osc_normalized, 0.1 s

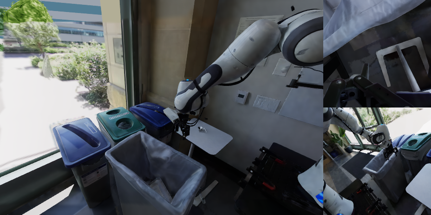R 591 143 188, -4 3 -100, 93 -35 -5, 89. Camera 198 686 698, 65 -61 -44, -66 -75 6

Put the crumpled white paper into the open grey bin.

[0.015, -0.088, -0.011, -0.002, -0.005, 0.039, -1.00]
